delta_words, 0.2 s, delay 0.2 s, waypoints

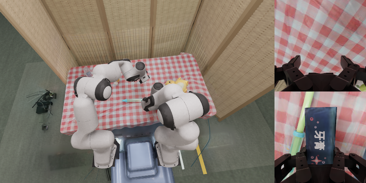R 119 1178 512, -1 100 4, 33 4 -94, 45. L 0 1136 764, 0 94 33, -84 18 -51, 85. Camera 1245, -2 88 48, 100 2 0

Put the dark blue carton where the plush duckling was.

R left 29 down 7 near 13 tipaway 4 close 40 L left 37 up 1 near 4 cw 7 tipleft 2
